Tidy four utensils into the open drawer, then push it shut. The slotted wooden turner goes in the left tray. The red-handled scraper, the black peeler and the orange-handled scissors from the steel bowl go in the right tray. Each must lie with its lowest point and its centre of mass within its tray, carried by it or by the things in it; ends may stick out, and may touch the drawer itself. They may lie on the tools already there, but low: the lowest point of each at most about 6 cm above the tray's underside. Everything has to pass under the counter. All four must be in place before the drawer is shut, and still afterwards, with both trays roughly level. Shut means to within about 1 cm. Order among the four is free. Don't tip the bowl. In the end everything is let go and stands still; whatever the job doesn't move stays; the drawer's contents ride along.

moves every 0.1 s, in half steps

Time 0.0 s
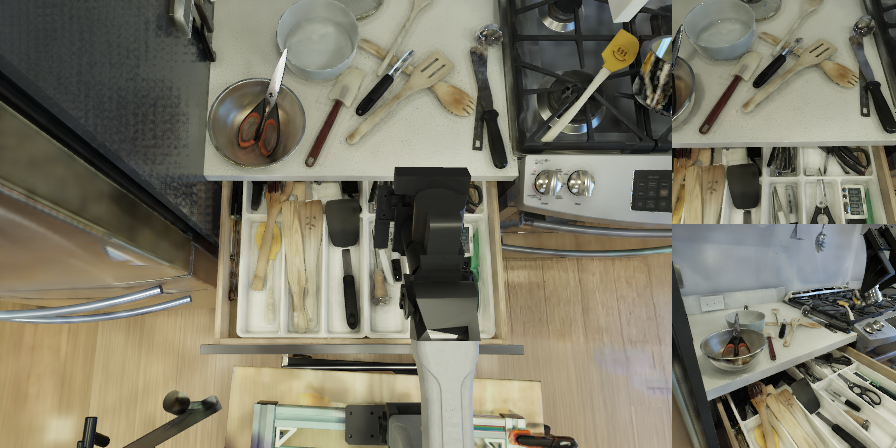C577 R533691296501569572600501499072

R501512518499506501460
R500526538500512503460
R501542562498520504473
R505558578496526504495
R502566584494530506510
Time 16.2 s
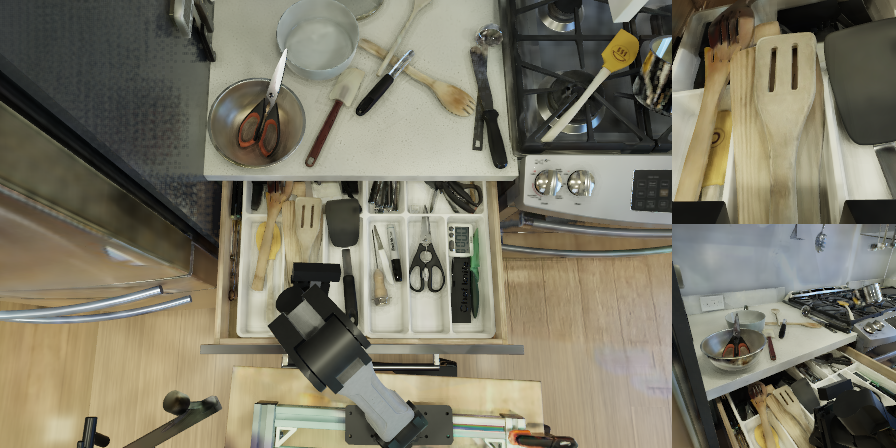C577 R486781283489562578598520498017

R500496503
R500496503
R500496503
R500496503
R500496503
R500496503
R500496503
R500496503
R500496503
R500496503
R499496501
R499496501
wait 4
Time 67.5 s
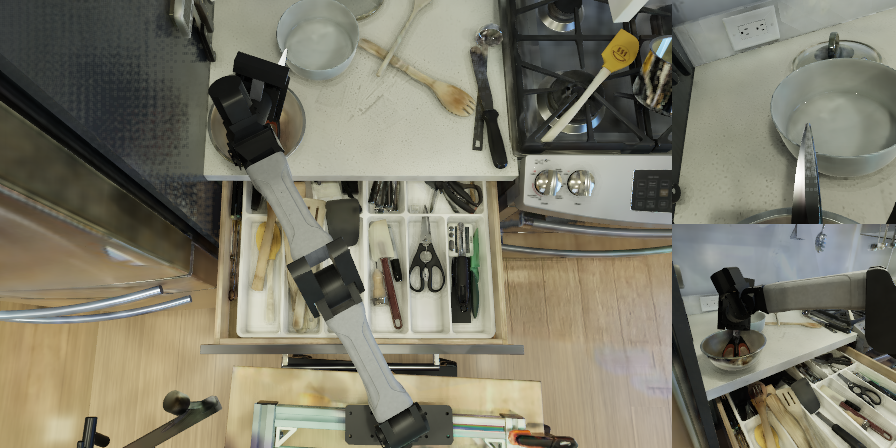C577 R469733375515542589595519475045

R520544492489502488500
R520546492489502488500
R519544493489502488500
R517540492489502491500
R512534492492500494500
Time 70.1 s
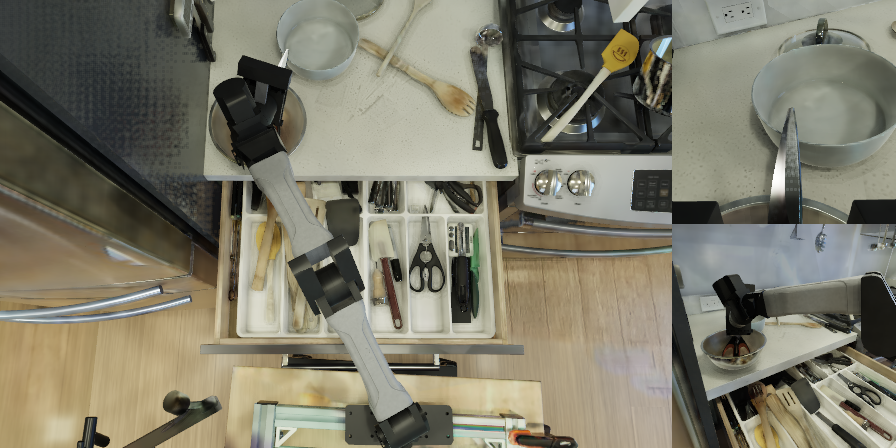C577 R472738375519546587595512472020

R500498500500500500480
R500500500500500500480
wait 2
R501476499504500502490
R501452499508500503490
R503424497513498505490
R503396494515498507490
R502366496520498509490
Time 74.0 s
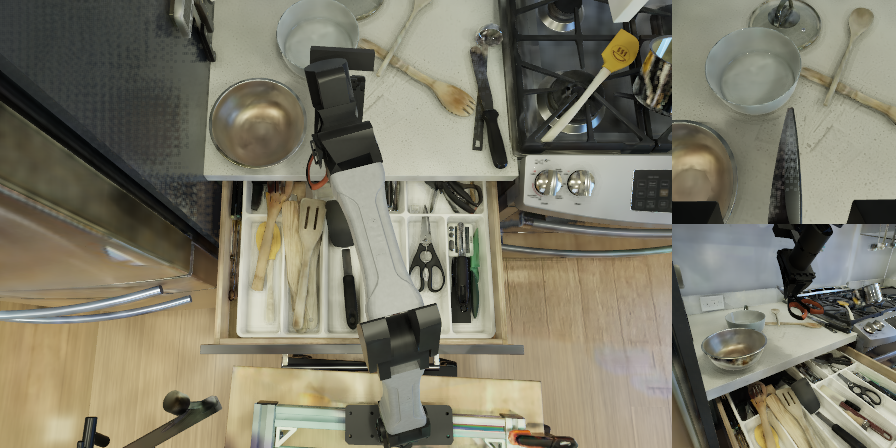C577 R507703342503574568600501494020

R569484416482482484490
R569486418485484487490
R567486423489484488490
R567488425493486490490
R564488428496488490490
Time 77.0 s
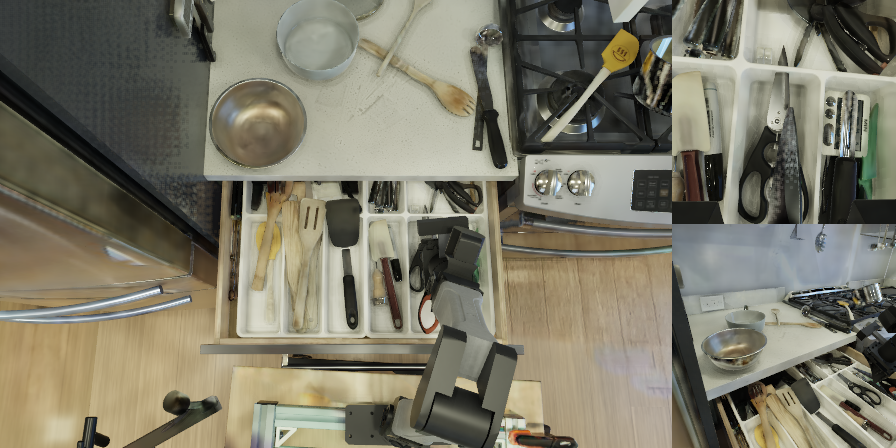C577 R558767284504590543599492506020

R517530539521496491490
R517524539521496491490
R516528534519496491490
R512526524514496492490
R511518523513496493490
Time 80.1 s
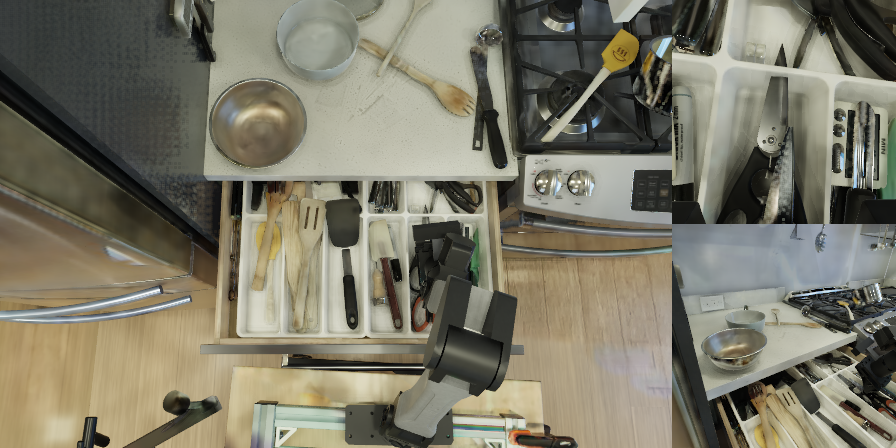C577 R560781288507586551599488508029

hold
R501474501
R500450500
R500424494499506501500
R500414486494514503500
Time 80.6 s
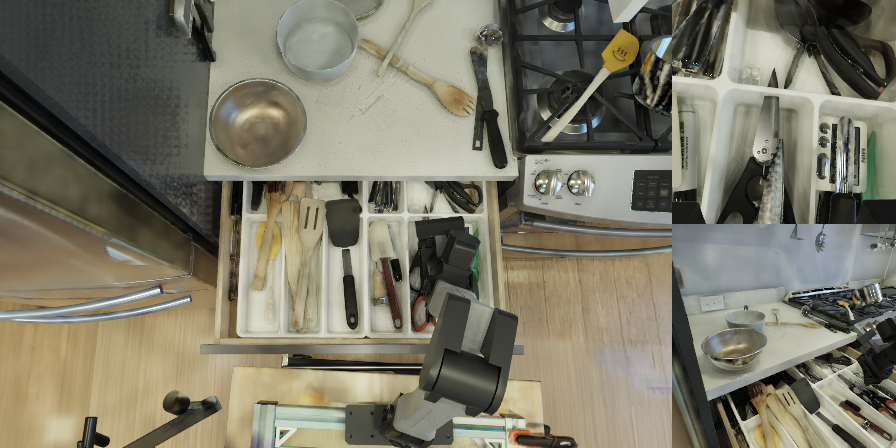C577 R560772290508583555599486507029

R500428465484530507500
R500444450474544511500
R502460441470554512500
R503468436469558513500
R503474434469562513500
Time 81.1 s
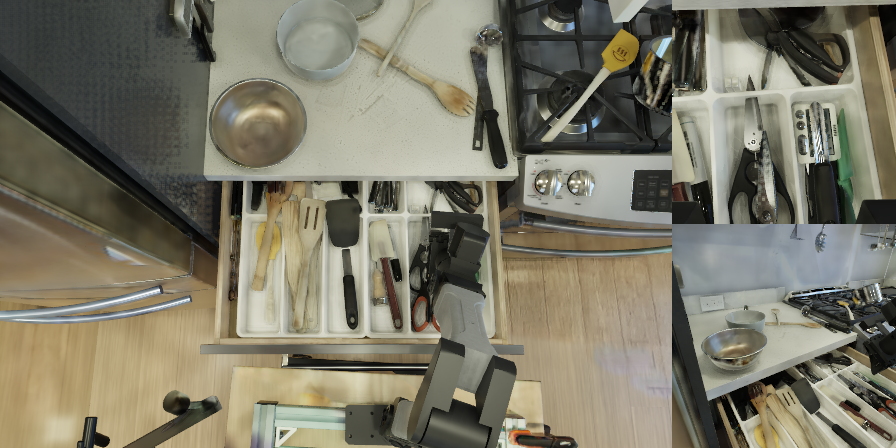C577 R561760286515587547599491486029

R503474434471562513500
R506474434474564513500
R509472434476564512500
R510474435477564514500
R509474437478564515500
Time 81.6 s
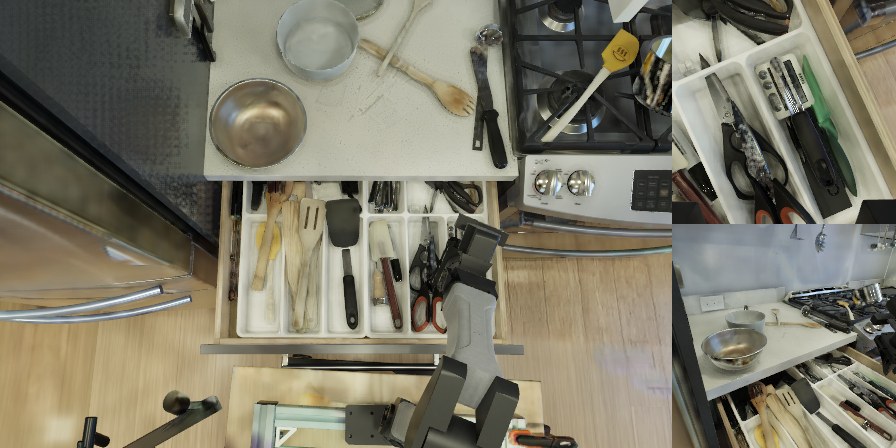C577 R562755277519593530589496454029

R507476435481564515500
R506478434481562515500
R505480432483562517500
R505482432485560517500
R505486429485560517500
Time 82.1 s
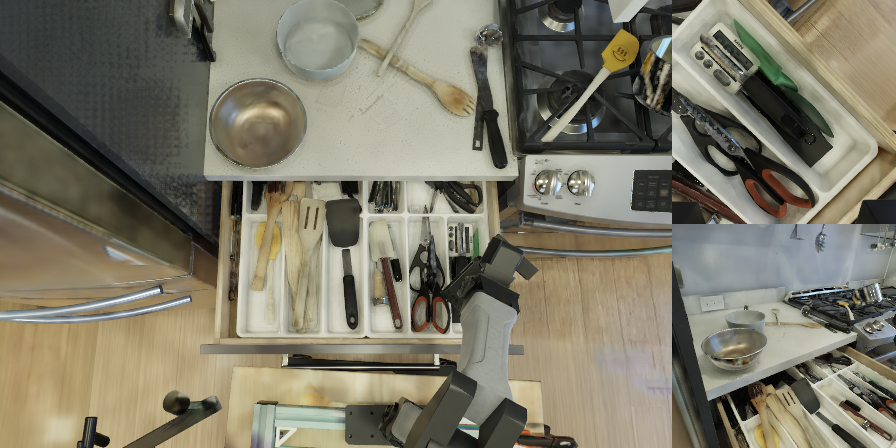C577 R565753267518597516567500426029

R502490429488558517500
R498496425490558521500
R492502419489558524500
R484506416492556527500
R478508422494552528500
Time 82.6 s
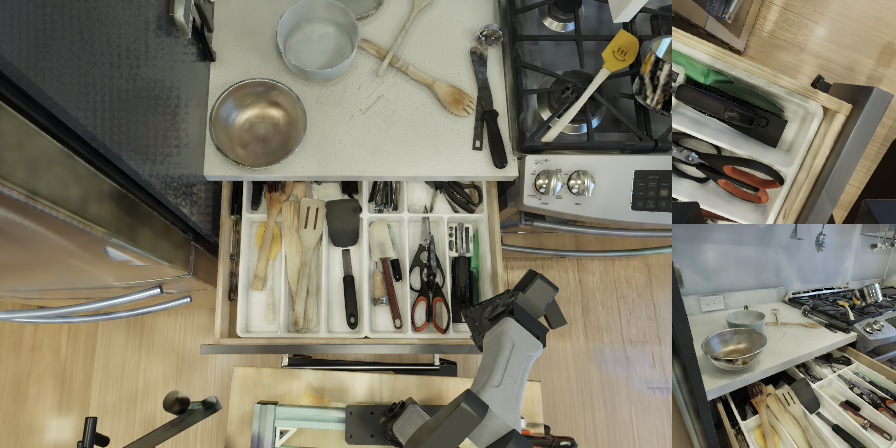C577 R570752254514599508536502407029

R473504446495536524500
R476502457498532521500
R477502461499530520500
R477502458499530520500
R477502464498526518500
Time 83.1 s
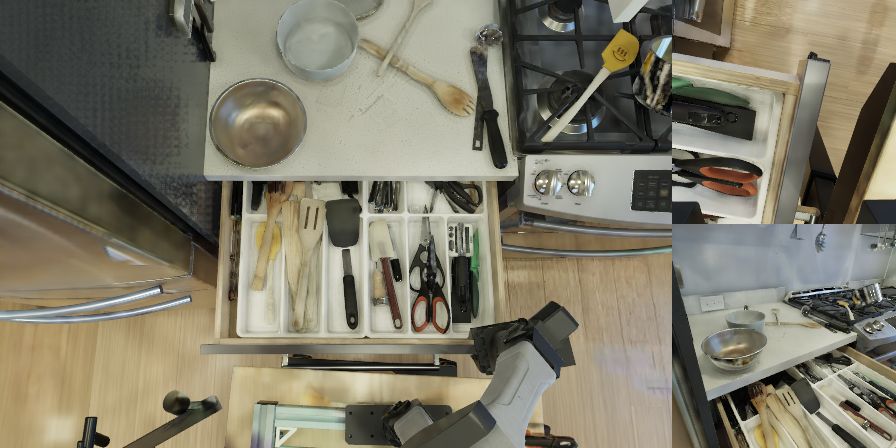C577 R571752245508600506515505401029

R475502471500522517500
R475502477500520517500
R477502475500518517500
R475502477500518514500
R475502477500518514500
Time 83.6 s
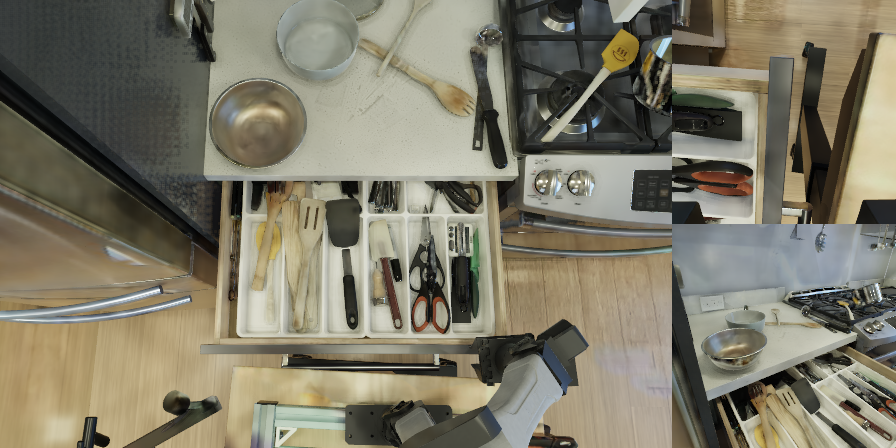C577 R572753241505600506505506400029

R474502481500514514500
R476500487498510513500
R476500492500506511500
R475500494500506511500
R476500495498506510500
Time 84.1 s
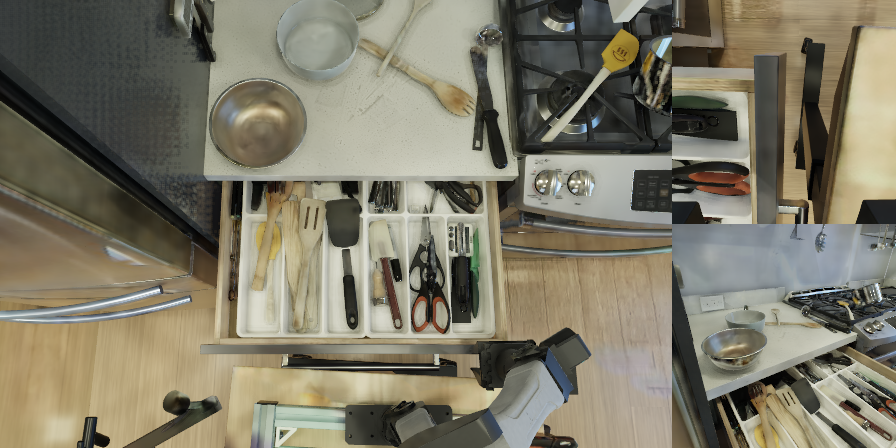C577 R572753240504600507501507400029

R476500495497504511500
R476500495498504510500
R479500495498504510500
R483500497498502507500
R492500500
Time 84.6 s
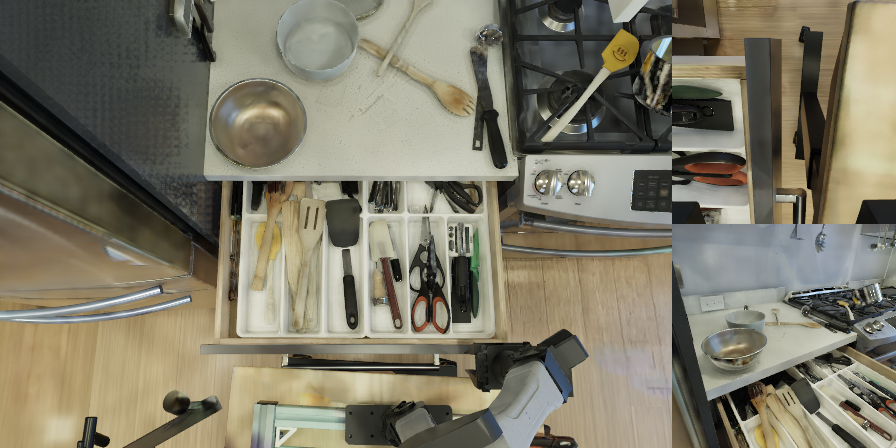C577 R569753239499600506499506400029

hold
hold
hold
hold
R501518501500500500470
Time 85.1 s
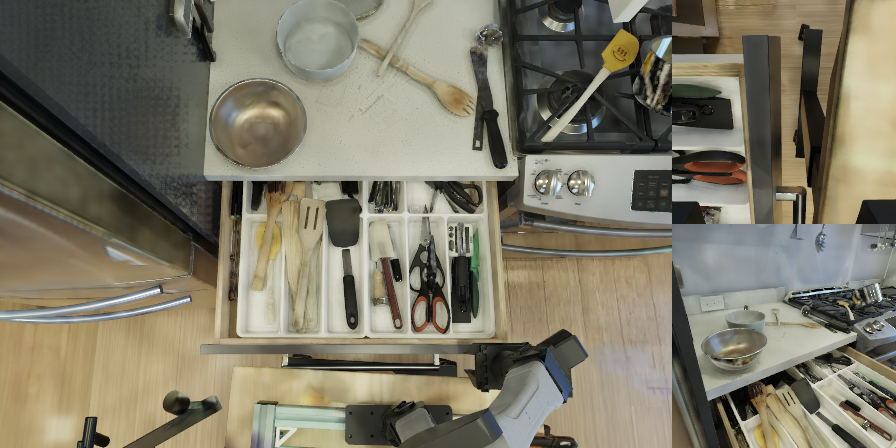C577 R568753239499600506498506400023

R500536500500500500470
R504554502501500499483
R511566506
R522566512503500492500
R529562516506500489500
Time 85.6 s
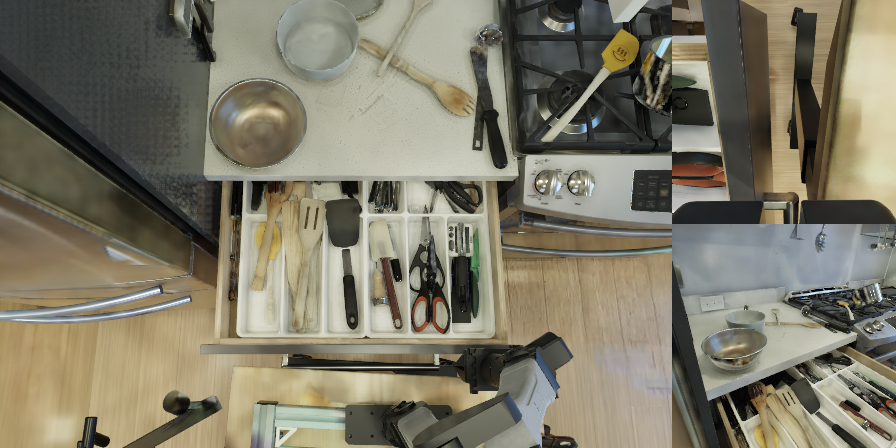C577 R565762237493600503498503400000

R533544524506500486500
R532526528506500486500
R530514532507500487500
R526510533507498490500
R523510536509498492500
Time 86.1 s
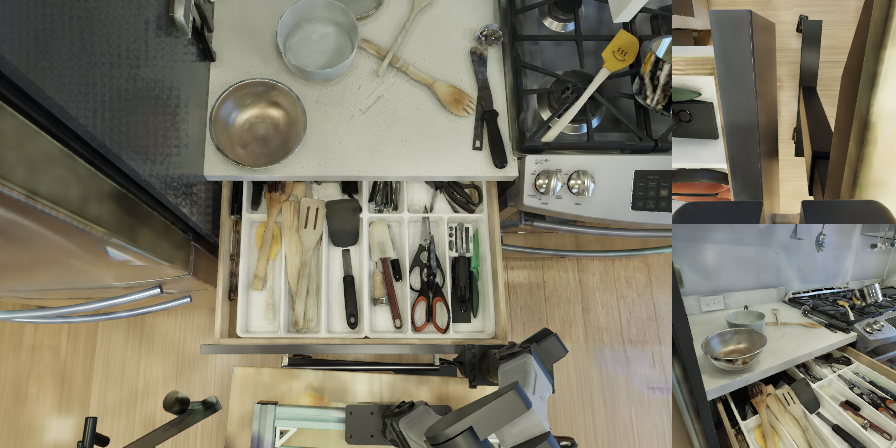C577 R566765239496600505498505400000

R524508540512498492500
R527508549514500492500
R528508556517500492500
R532508569523500492500
R536506584530500491500
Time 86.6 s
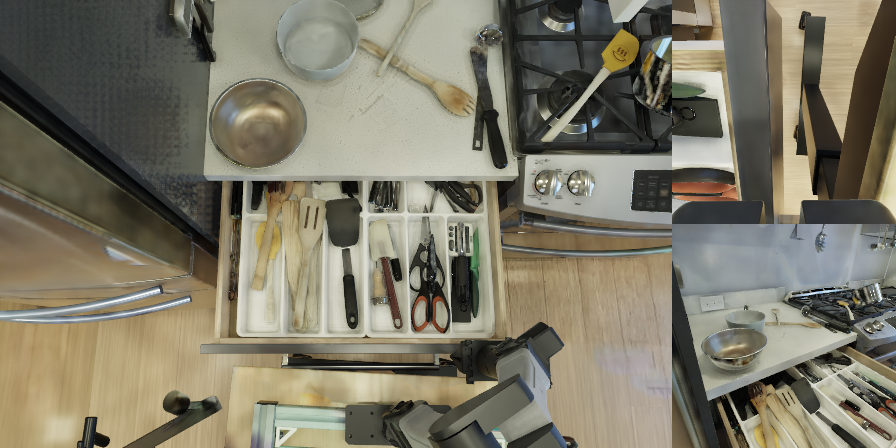C577 R565767241495600505498505400000

R540504603537500490500
R544502619543502487500
R550498631549502484500
R553496640553504483500
R558494646554504482500
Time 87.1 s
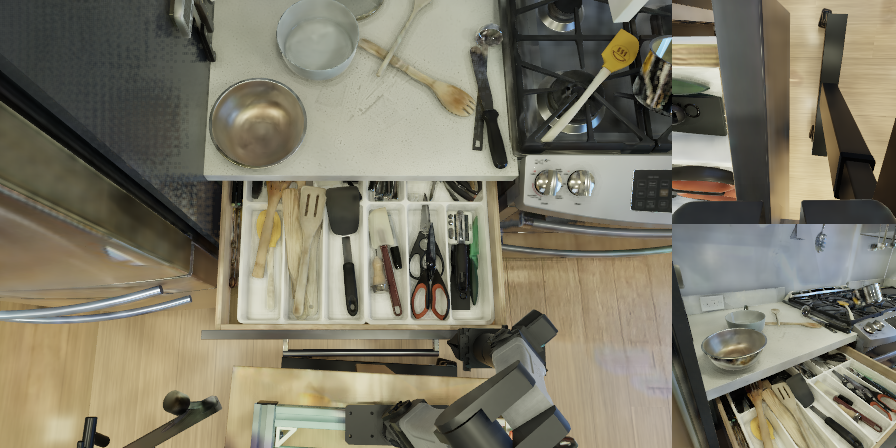C577 R564769250495599513498513401000

R561492649554504482500
R565490647554504479500
R567488646553504477500
R570486643552504476500
R573486641552506476500
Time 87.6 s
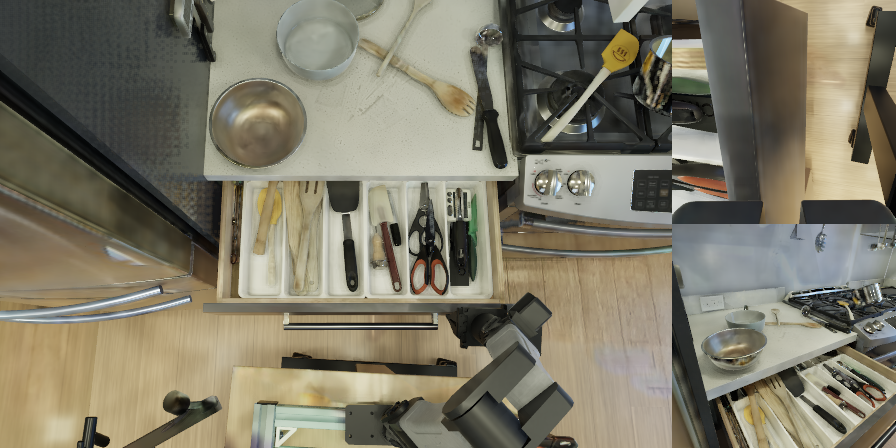C577 R565770263495596529496528404000

R573486641550506474500
R571484639549506473500
R568484639549506470500
R566482639550508469500
R563482639550508469500
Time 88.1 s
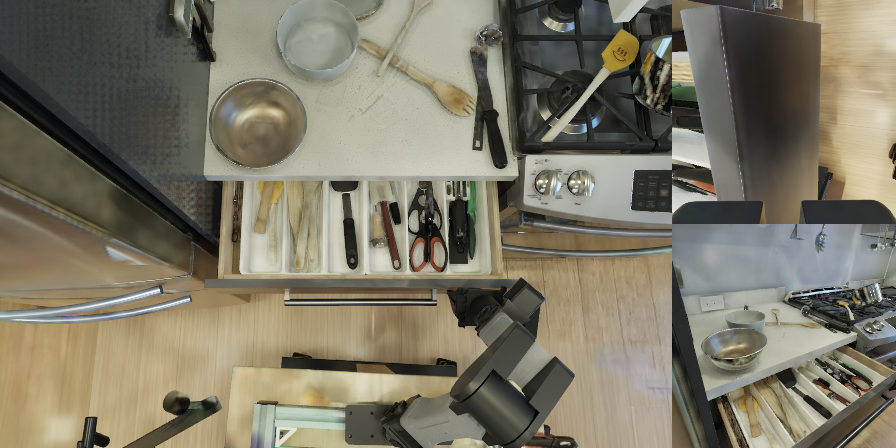C577 R567772276500591542495542409000

R560482639550510469500
R557482636550510472500
R553482632549510473500
R549480627546510473500
R546480624546510473500
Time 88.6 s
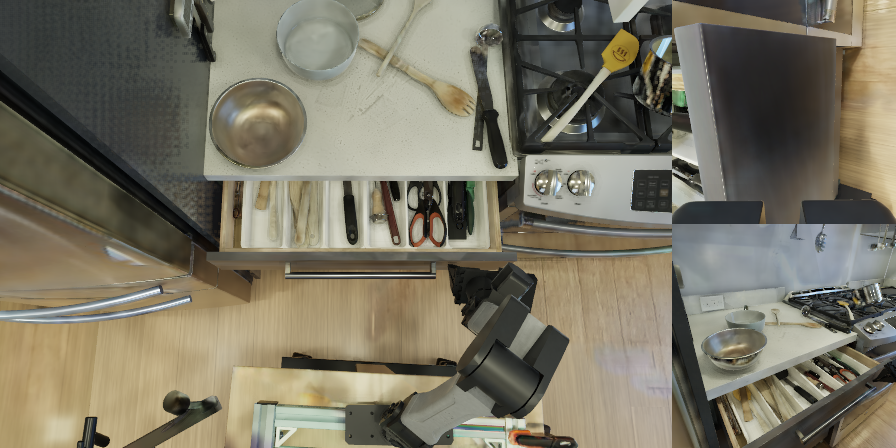C577 R568774291507582557494557418000

R543480624545512474500
R542480623542512474500
R500500500500500500500
R500500500500500500500
R496498473493500504500
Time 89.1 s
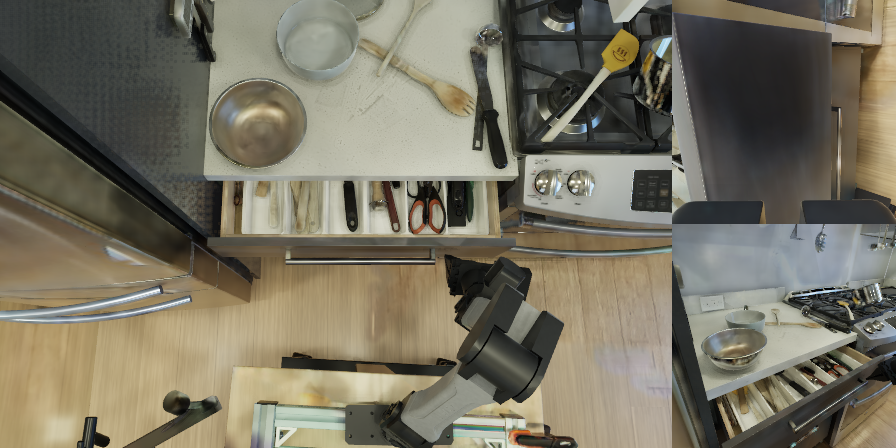C577 R567775294508579560493561421000

R503500489
hold
R503496500
R504496502
R506496503
R514492506503498492500
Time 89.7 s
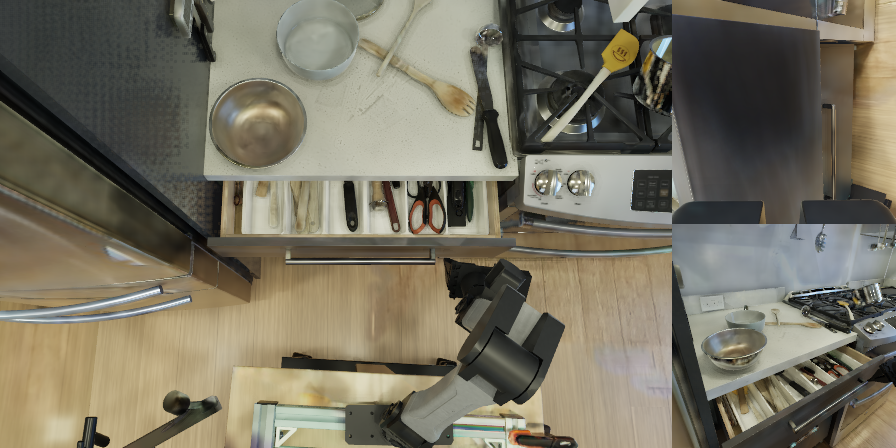C577 R567776293507580559492559420000

R524490511503498489500
R534486515506498486500
R542484521508498482500
R545480527510498482500
R544476535512500481500
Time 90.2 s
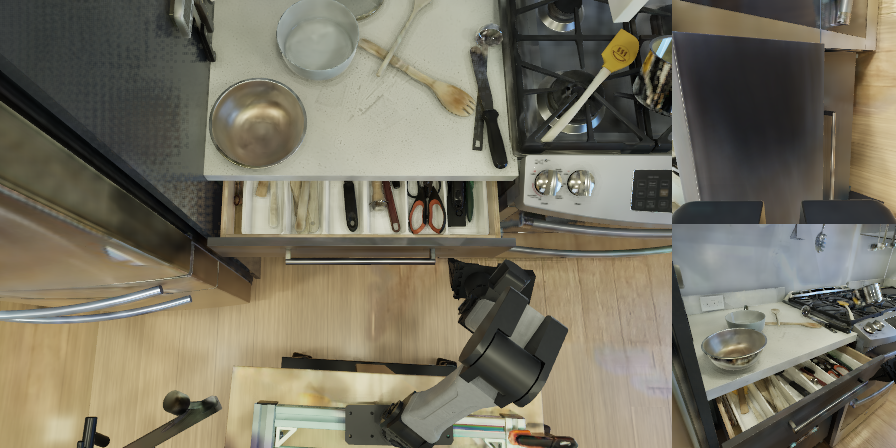C577 R569775293509580560495560420000

R540476542515500481500
R537476545516502482500
R534476553519504482500
R531478559522504482500
R527482566523506484500
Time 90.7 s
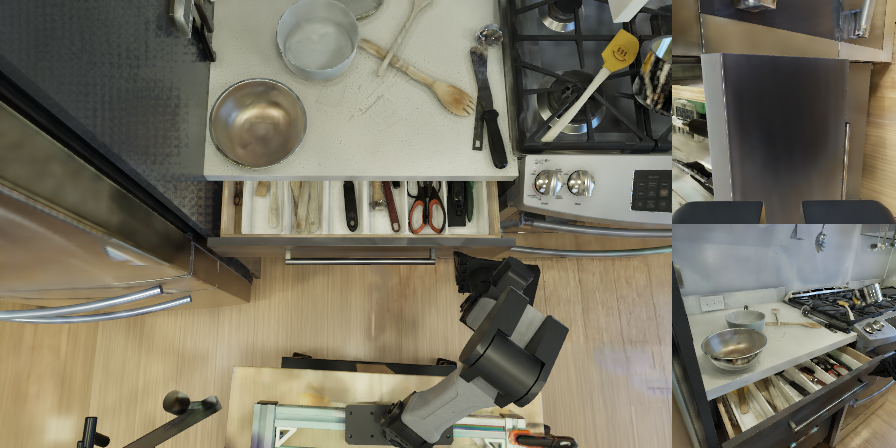C577 R572773297512576564498565424000

R522488570522508485500
R519494578524510485500
R516494590529512484500
R514494594529512484500
R512494594530512485500
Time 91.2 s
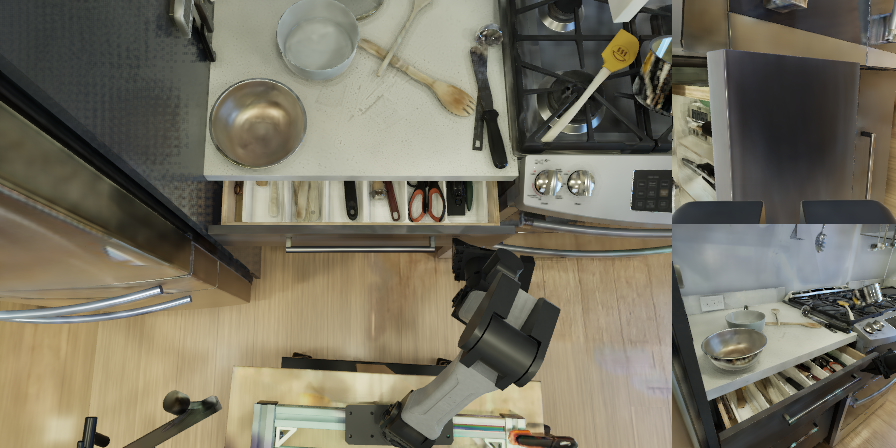C577 R572773304516570569499571429000

R512492591530512485500
R510494587530514488500
R508496584530514488500
R505498581529514489500
R502498578527514491500
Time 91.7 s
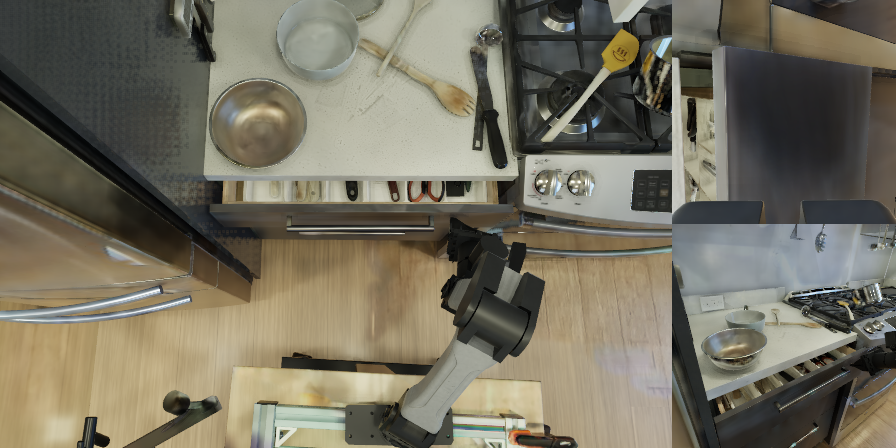C577 R571774317523558578500580440000

R502498575527514491500
R501500574526514492500
R500502572524512494500
R500502572519510493500
R498502568513508496500
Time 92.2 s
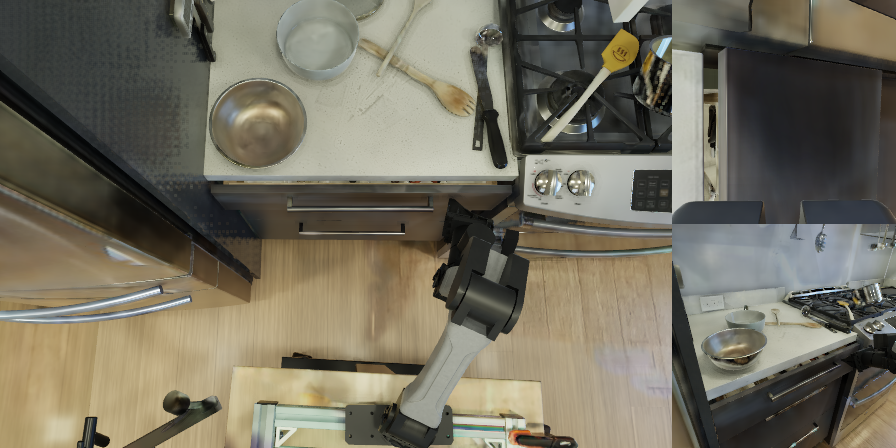C577 R571774328529549583501586449000

R499502551509506497500
R499504545506506500500
R497504541506506500500
R499508540504506502500
R498508538504506502500
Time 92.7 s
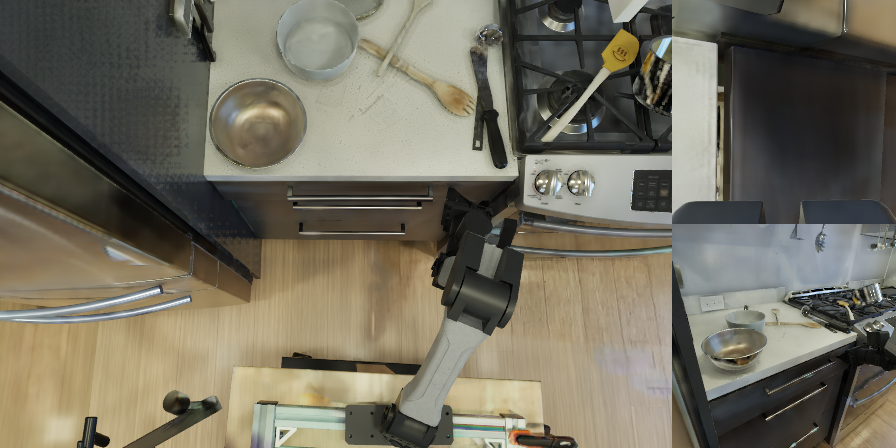C577 R571773334529547583502587450000

R498508538504506502500
R498508538506506500500
R498508535506504500500
R498508535506504500500
R498508532503506500500
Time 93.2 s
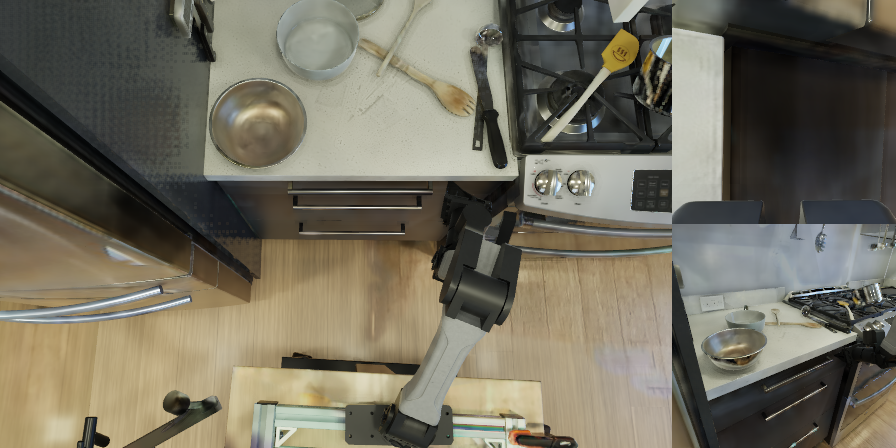C577 R571773337529547583502587451000

R498508527503506500500
R498508521503506500500
R498508518504506502500
R497508517504504502500
R497508517504504502500
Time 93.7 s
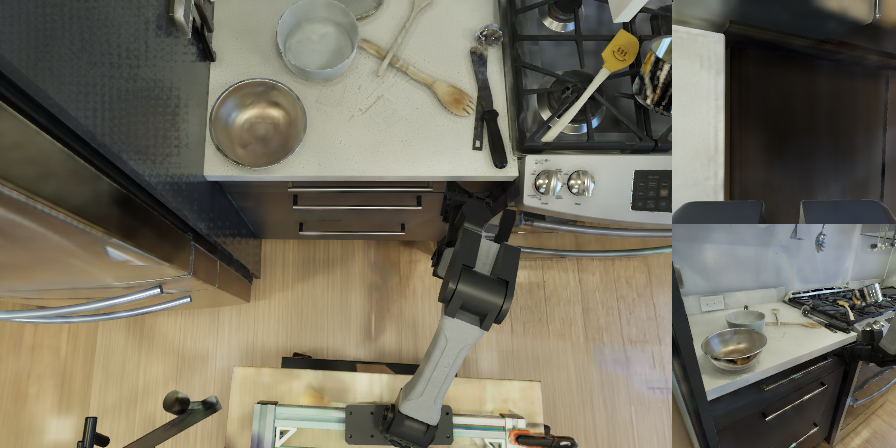C577 R571773338529547583501587450000

R498508516
R498508513
R498508513
R497508491504504499540
R497508470504504499540
R497494448504504499540
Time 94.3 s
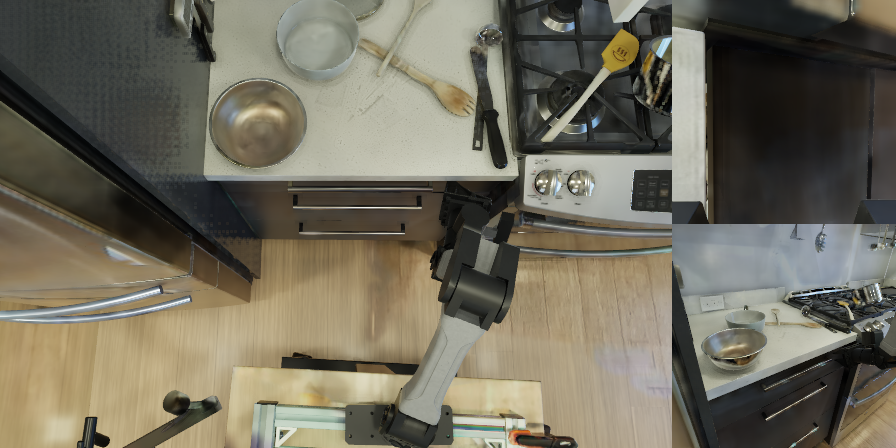C577 R570776335529549582500586449037

R502478435509504497531
R506456431509502497514
R514422445514502495507
R518394461520500492500
R512386469521498491500
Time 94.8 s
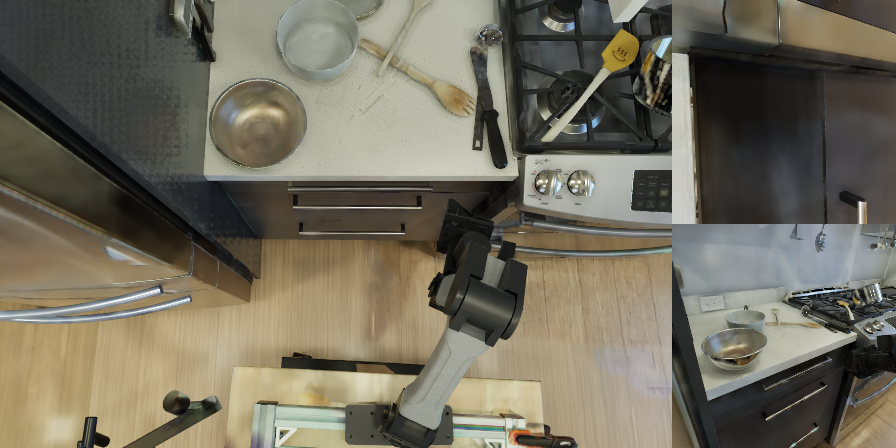C577 R570772320531552580496584446060

R508400470517496492500
R502418468513496493500
R502446479509496495500
R500470489506496494500
R499486496503496494500
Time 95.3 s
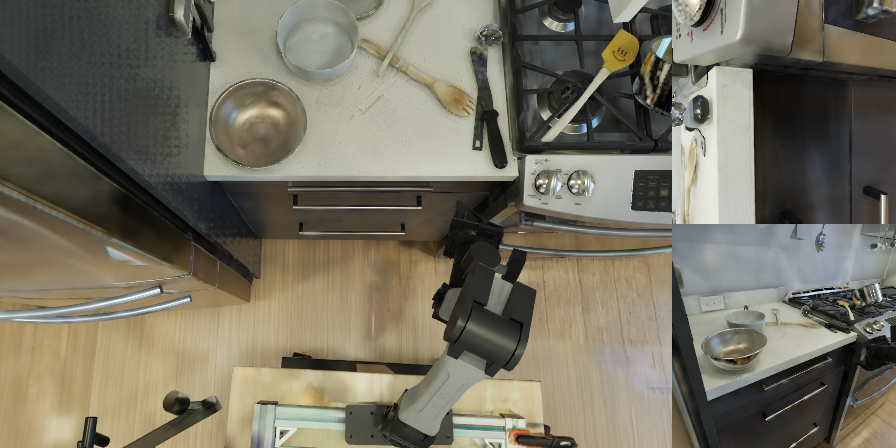C577 R570760316532547582498587451060

R500492494502496496500
R500492494
R500492494
R502490496
R501488499
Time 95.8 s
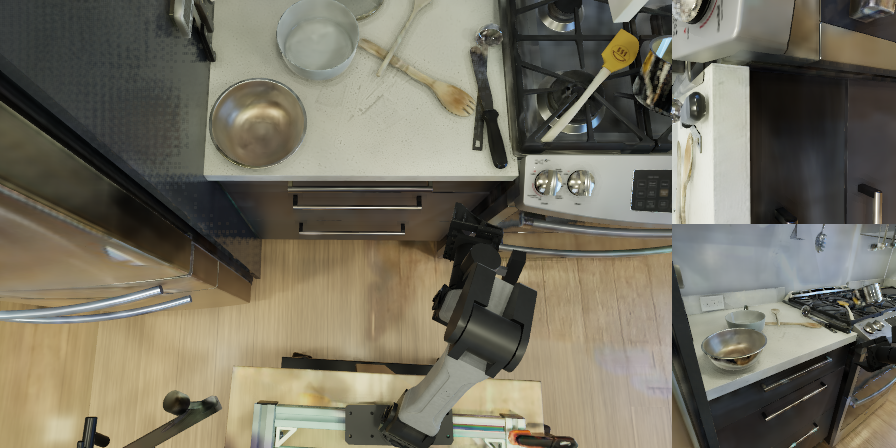C577 R570761315531548582499587450060

R503488503
R501490504
R503494503
R501496501
R501496501
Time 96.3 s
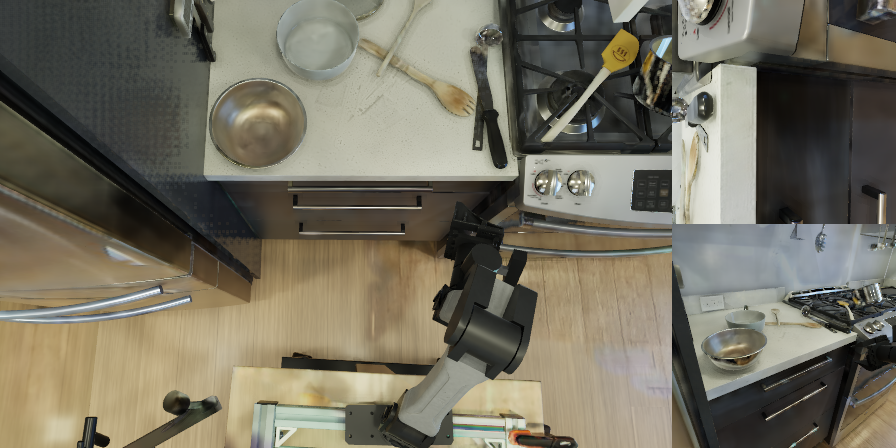C577 R570760315531546583500587451060

hold
hold
hold
hold
hold
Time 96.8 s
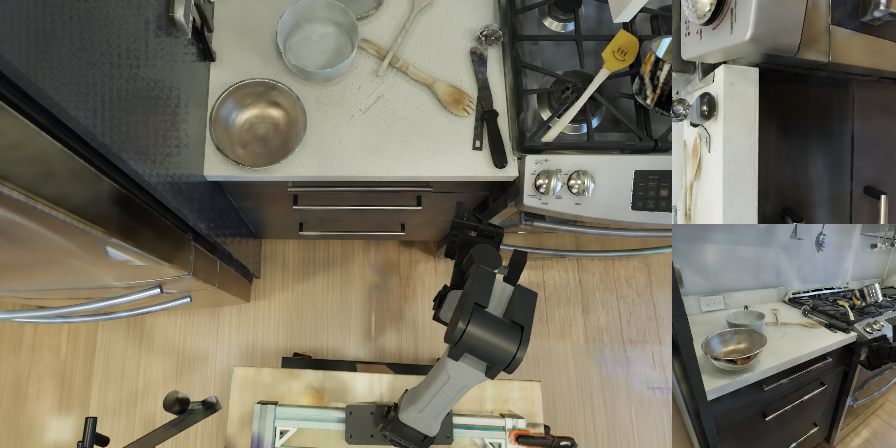C577 R570759316531546583501588452060

hold
hold
hold
hold
hold
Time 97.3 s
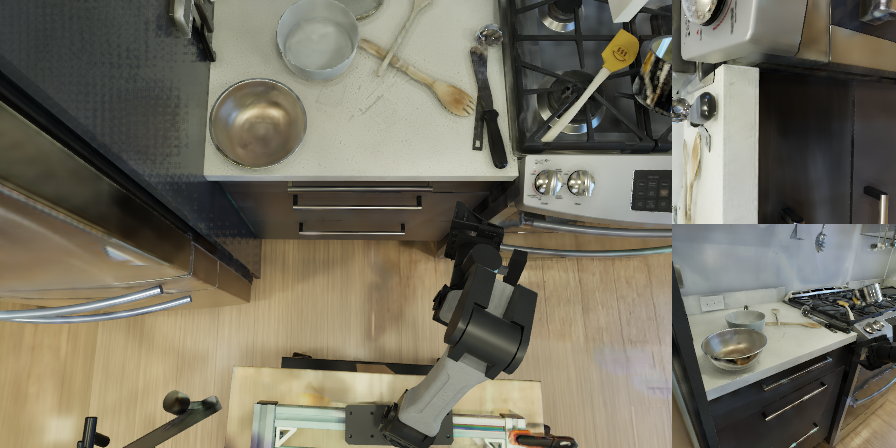C577 R570759315531546583501588452060

hold
hold
hold
hold
hold
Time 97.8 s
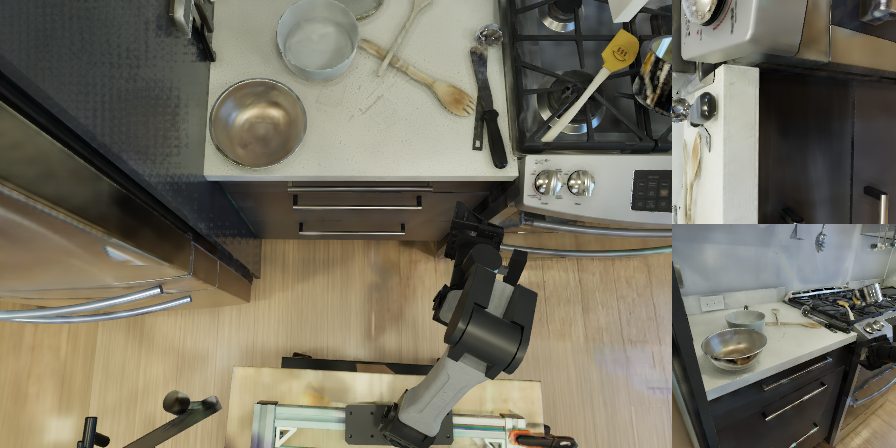C577 R570759315531546583501588452060

done
